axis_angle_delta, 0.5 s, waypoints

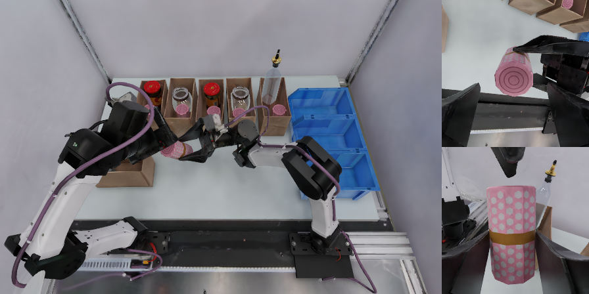R 232 145 258, -31 93 22, 94 27 19, 56. L 205 189 333, 68 -14 -72, 25 -88 41, 86. Camera -170 7 951, 51 2 -86, 1 -100 -2

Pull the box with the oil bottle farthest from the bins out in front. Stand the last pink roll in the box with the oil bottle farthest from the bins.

right position: 0.0 0.0 0.0; rotation: 0.90 -0.06 0.44 0.4; gripper: 4.4
left position: 1.5 -1.8 -4.2; rotation: -0.51 -0.55 0.66 0.7; gripper: 8.6
